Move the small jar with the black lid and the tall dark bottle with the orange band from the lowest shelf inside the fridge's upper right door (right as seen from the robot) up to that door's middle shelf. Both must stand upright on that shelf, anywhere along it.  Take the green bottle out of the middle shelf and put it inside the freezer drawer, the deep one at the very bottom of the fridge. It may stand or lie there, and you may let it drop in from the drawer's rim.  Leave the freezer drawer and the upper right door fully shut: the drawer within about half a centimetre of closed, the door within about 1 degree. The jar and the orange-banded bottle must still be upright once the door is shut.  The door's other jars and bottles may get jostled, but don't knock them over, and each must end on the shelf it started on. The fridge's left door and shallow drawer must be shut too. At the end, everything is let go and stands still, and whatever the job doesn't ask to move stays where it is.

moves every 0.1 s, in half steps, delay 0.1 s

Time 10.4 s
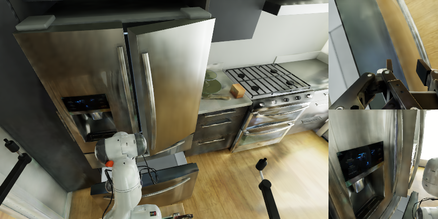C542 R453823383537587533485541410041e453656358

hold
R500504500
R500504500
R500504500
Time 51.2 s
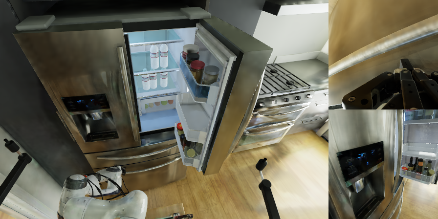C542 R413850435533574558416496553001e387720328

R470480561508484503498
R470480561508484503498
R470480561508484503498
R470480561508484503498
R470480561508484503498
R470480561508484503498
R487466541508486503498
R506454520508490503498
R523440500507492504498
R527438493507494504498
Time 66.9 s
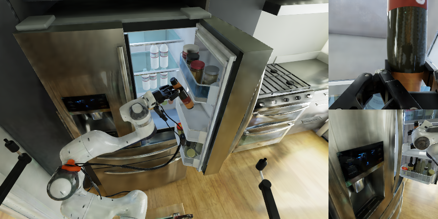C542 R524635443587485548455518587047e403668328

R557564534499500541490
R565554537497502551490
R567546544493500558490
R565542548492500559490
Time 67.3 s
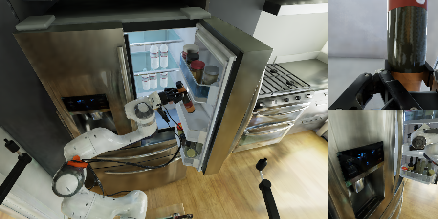C542 R532642445590498544457511589047e411659327

R565544551492498559490
R561548552492500557490
R555550552492500551490
R540546548494500540490
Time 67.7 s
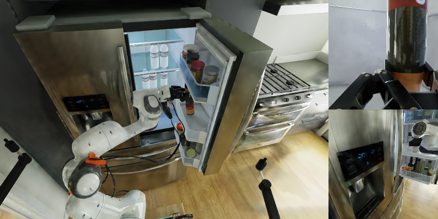C542 R542647448589522540458504591047e428645322

R526538542497498531490
R510526532499498521490
R500516525499498513490
R494508520499498507490
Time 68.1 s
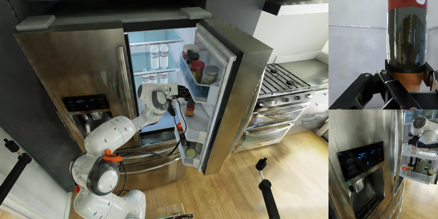C542 R546651451586533539459501591047e438640322

R492506517
R493504516500498503529
R493506513500498503529
R497504511500498503529
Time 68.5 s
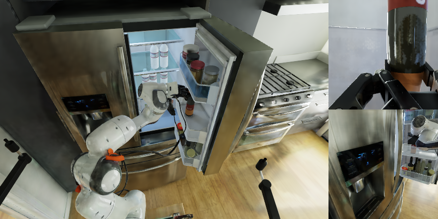C542 R545650453586533540458500591054e439640322

R500510506500498503521
R483510497499496504512
R462502490499494504500
R436492476500488500500
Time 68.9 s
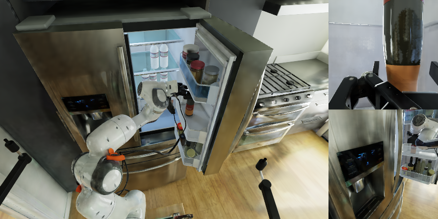C542 R543649454585534541456500590075e439640321

R418486461501486496500
R425490451504486493500
R423496438506484489500
R423504430508484486500
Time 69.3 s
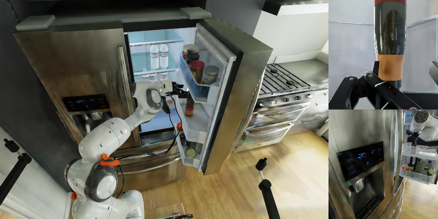C542 R532646452581533548450500586075e434640315

R421510421510482487500
R436512428508486489500
R445532422503486497500
R450550422499486504500
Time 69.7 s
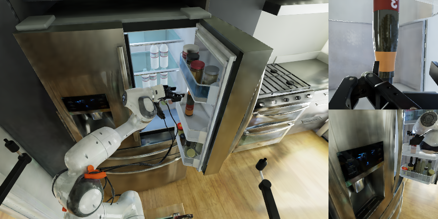C542 R522646445579528554443501582075e427643305

R450568420494484511500
R460558435496486510500
R472570441492488514500
R481582445489492520500
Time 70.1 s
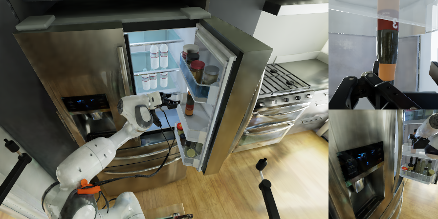C542 R516653438574534557438502579075e425644295

R489596443483492526500
R491606443479494530500
R491610449477494531500
R491610455477494531500
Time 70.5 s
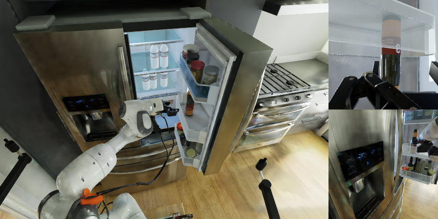C542 R515666431568548555436502577075e429643288

R494612460477496531500
R496614465477496531500
R496616467479498533500
R497592475485498524500
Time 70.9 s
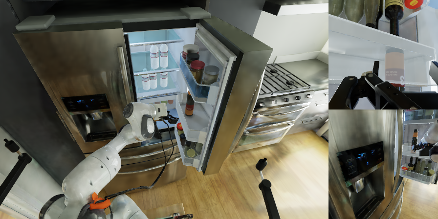C542 R515680427560564549435502576075e435641286

R499592482487504521500
R501596487489508520500
R501608490487512521500
R500594492490512518500
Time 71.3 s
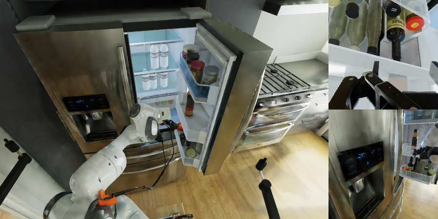C542 R516692425555572543436503577075e439639288

R504594504494520514493
R509592514499528510493
R514594520500532506495
R516576521500528503500
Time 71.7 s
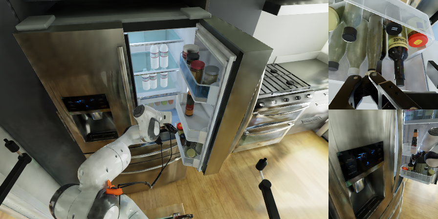C542 R516705427553577535444502583068e441637295

R518562524503526500500
R518550524504524499500
R518542521504522499500
R516538518504518499500
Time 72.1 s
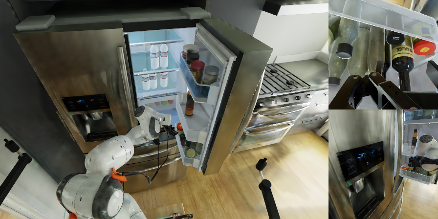C542 R517713431556577529453501588068e443636303

R514532514504516499500
R513528510503514497500
R510526507503514497500
R509524506501514499500
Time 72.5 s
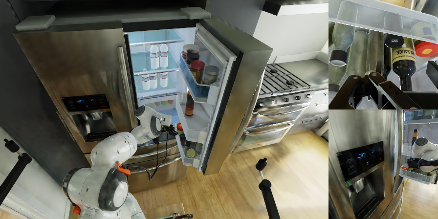C542 R519717433558577527458500591068e446636308

R509524506501514499500
R510522504500512497500
R508518503501510496500
R507514499501506496500
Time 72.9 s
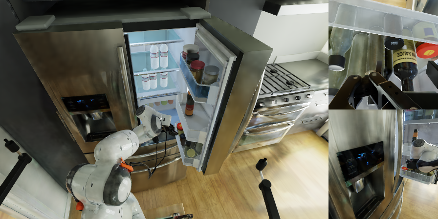C542 R519719435559577524461500592068e447636310

R504510496503506497500
R504508493
R504508493
R504508493
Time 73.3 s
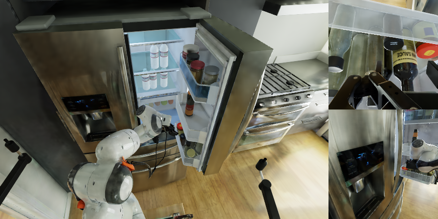C542 R520719435559577524462500593068e448635311

R501508493
R501508493
R499508493
R499506493
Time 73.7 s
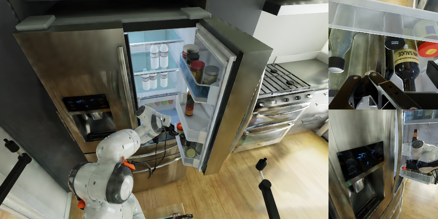C542 R520720435560576524464500593068e448635311

R499502496
hold
hold
hold
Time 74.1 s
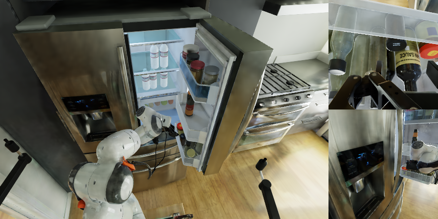C542 R520720434560576523464500593068e448635311

hold
hold
hold
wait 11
R511524508499506501500
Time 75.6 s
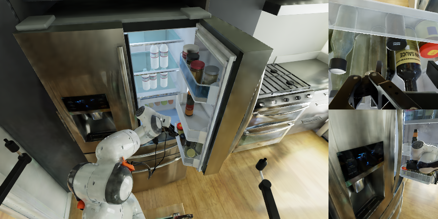C542 R520720434561576523464500593068e448635312

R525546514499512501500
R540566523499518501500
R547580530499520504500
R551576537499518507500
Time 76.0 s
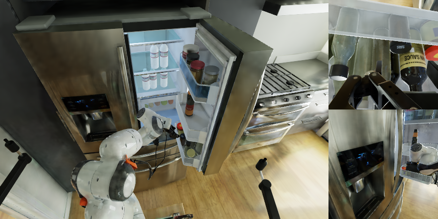C542 R524727433563575519470501595068e453635315

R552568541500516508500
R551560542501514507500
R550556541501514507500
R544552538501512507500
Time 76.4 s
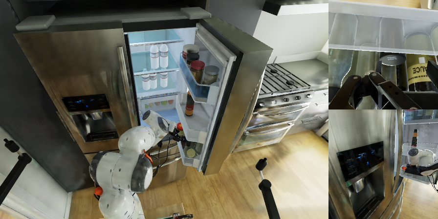C542 R531736436564576515476501597068e465636322

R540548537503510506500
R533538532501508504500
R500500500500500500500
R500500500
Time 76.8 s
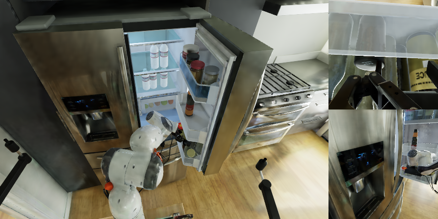C542 R535739437565575514478501597068e472636324

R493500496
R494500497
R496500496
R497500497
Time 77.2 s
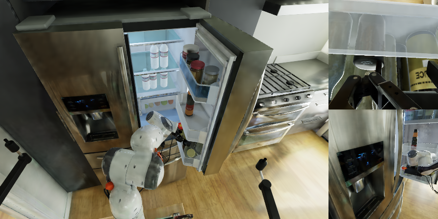C542 R535739437565575514477501597068e473636324

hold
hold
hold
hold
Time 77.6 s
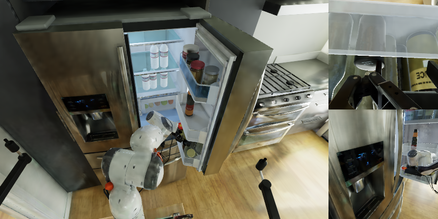C542 R534739437564576514478501597068e472636324

hold
hold
hold
hold
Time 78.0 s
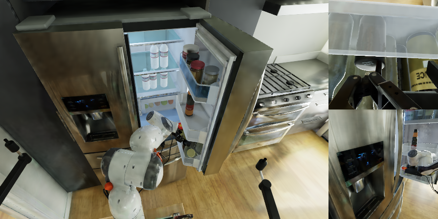C542 R534739437564576514477501597068e471636324

R492486497500504500492
R484474493500506500492
R489474477500522500489
R497478463500534500495
R506486463499532499500
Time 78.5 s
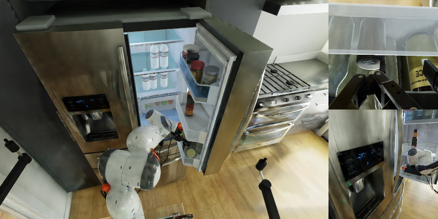C542 R532737435563577510484500599055e469636323

R510490467500532500500
R513494473500528500500
R514496475500526500500
R513494482501522499500
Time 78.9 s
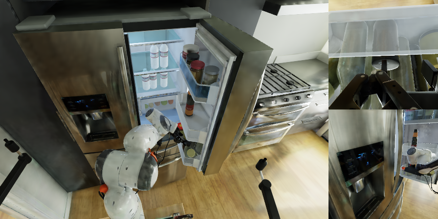C542 R533737430563578503495501600055e468636323

R513494484501520499500
R511496486501518499500
R513496484501518499500
R513496484500518500500
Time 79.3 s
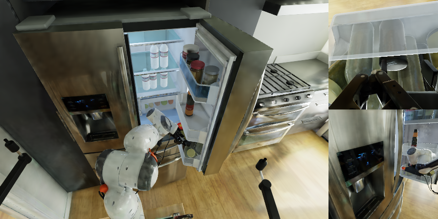C542 R535737428563578499501500600055e468636323

R511496489499516499500
R508496494499512499500
R506494500500510497500
R504494501501508499500
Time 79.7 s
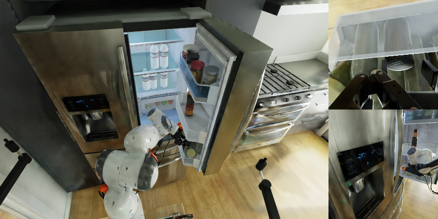C542 R536737426563578497504500600055e468636323

R503494503501508499500
R503494503500508500500
R503494503
R500498506
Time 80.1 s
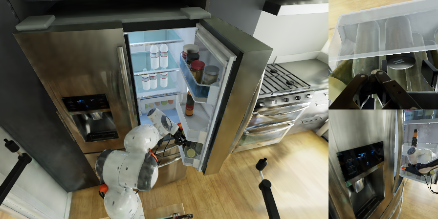C542 R536736425563577495507500600055e468636323

R499502507
R497506506
R499506504
R500504503
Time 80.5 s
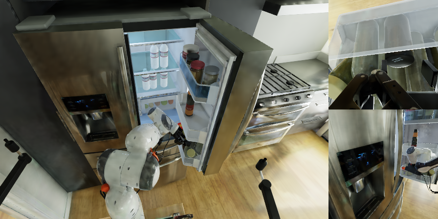C542 R536737426562578495508500600055e469636323

hold
hold
hold
hold
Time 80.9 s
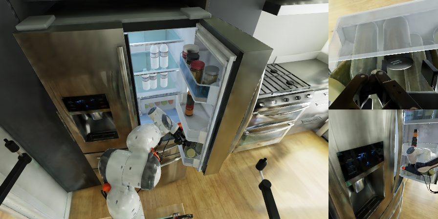C542 R536737426562578495508500600055e470636324

hold
R501498499
R501498499
R501498499
R503498497
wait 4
R503502494500500497500
R506508491
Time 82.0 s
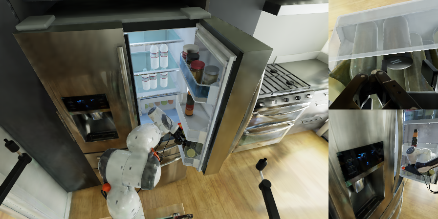C542 R536737426563578495508500600055e470636324

R504508490
R504514490
R503518494
R506518497
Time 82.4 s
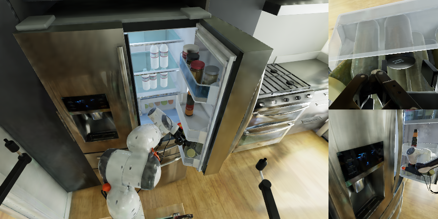C542 R537737425564577494508500600055e470636324

R508520500
R508520503
R511520506
R510522507
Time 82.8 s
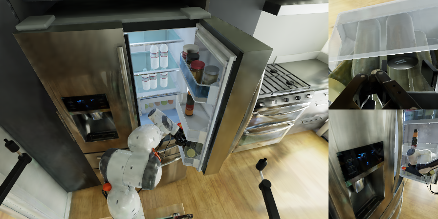C542 R538738425565576494508501600055e471636324

R511520508
R510520510
R513520510
R511520508
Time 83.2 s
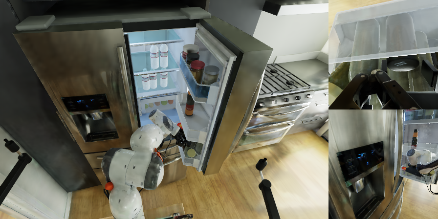C542 R539740425565576494508501600055e473637324

R511520508
R509518508
R507514507
R506512506
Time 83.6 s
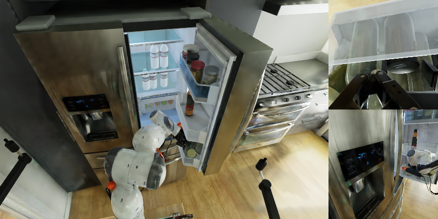C542 R540741426565576495508500600055e475637325

R503510506
R503510506
R503510506
R503510506
R503508506
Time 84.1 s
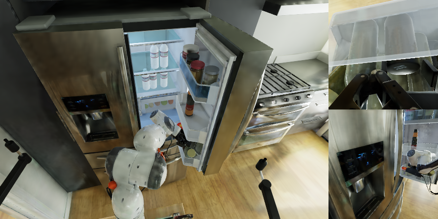C542 R541742426564577494508501600055e476637325

R501504504
R500500506
R499498504
R497498503
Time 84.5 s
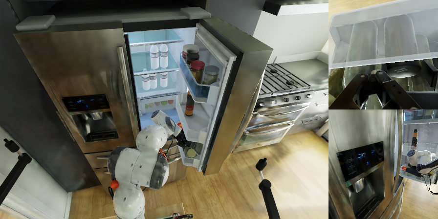C542 R541742426563577494509500600055e477637325

R497498503
R497498503
R497498503
R497498503
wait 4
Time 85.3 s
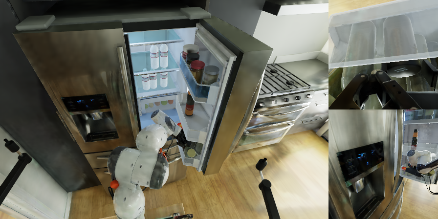C542 R541742427563577495508500600055e477637326

hold
R500500497500498500460
R500498497500498500460
R500500497500498500460
R501500493499500499460
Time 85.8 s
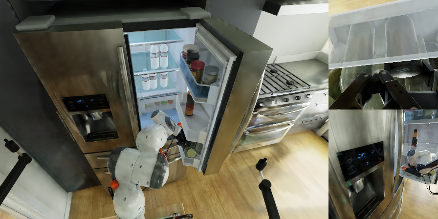C542 R541742427563578496508499600048e477637325

R501498493499500499460
R501498493499500499460
R497486500497498497490
R494474506494496494490
R490456507491494492490
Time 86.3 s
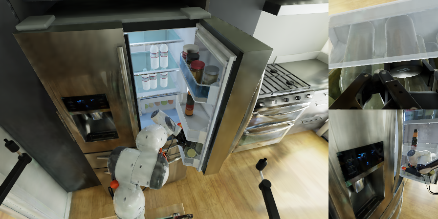C542 R540742427563578496506500600048e476637325

R489440509489494489490
R490424507486494486490
R490416504486492486490
R489410500489488483490
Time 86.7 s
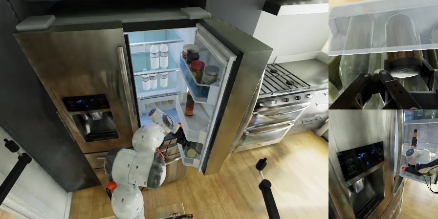C542 R539736429567574496501504600048e472637324

R487408493491484480490
R480404486497480477490
R472404480500474475490
R453404470504468473490
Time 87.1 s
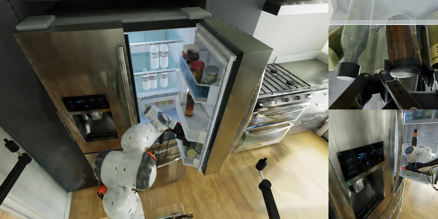C542 R537725430574568503490507599048e461636320

R439400462506464472490e331514403
R424406458506466475490e344522393
R412414458506470477490
R408424459507474482490
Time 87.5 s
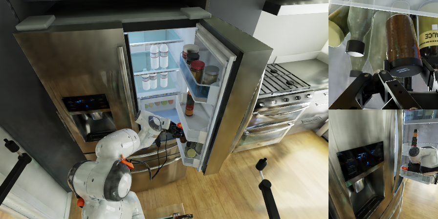C542 R528715428579558518472508596048e443637310

R433444468506482489490
R433426468504484490490
R431406471504482493490
R442372479504486496490
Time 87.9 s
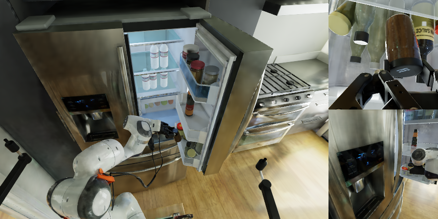C542 R517707424581553527463510592048e432641298

R458346483504492499490
R476334482
R487330484501502504490
R491332489501502507490
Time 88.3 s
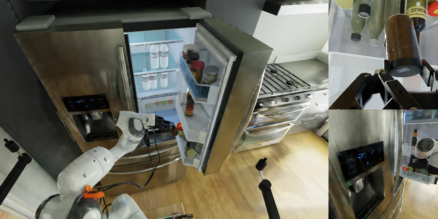C542 R512685421581550532459509591048e429643288

R493334493500502508490
R491338494499504510490
R493340496499504510490
R492340497497502511490
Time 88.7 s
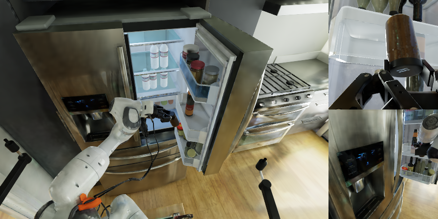C542 R512661419581549531460508591048e430644284

R492342500497502511490
R494390506496500513490
R497438511496500513490
R503480514496500513490
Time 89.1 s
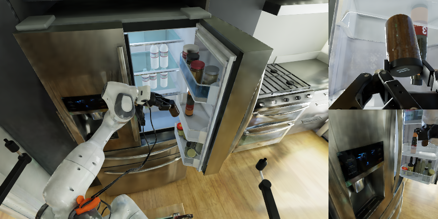C542 R510641418582548531461508592048e431643285

R504498513496500513490
R501500510497500511490
R499496507497500511490
R499494507499500510490
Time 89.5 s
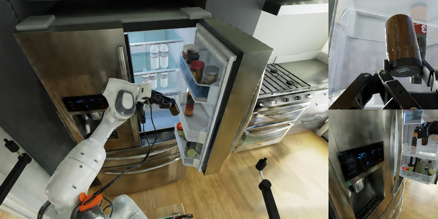C542 R511642419581551530461508592048e433642286

R499494504499500507490
R500496503
hold
hold
